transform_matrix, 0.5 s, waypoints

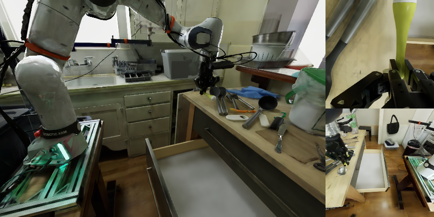R 683 88 73, 2 2 -100, -99 -12 -2, 16. Camera 278 -541 317, 24 86 -44, 97 -25 2
matrix: 0.123 -0.992 0.020 0.683 -0.992 -0.123 0.021 0.088 -0.018 -0.022 -1.000 0.073; gripper: 0.016

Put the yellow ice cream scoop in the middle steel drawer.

matrix: 0.127 -0.992 -0.002 0.671 -0.992 -0.127 -0.005 0.082 0.005 0.002 -1.000 0.079; gripper: 0.000
